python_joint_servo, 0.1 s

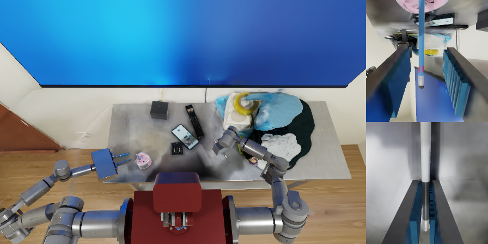R joints 149 -75 11 71 61 -83 -156, 402 -263 14, 0 0 -100, 50 -87 0, 6. L joints -68 -26 111 -116 -137 29 -75, 326 258 159, 38 -86 -34, 92 40 2, 29. Camera -36 -6 1311, 44 -2 -90, -2 -100 1
right.servo_j([2.607, -1.305, 0.189, 1.231, 1.073, -1.443, -2.718])
right.gripper.move(0.006)
left.servo_j([-1.185, -0.456, 1.934, -2.016, -2.399, 0.510, -1.306])
left.gripper.move(0.029)

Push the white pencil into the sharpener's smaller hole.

right.servo_j([2.617, -1.292, 0.203, 1.264, 1.076, -1.462, -2.704])
right.gripper.move(0.001)
left.gripper.move(0.030)
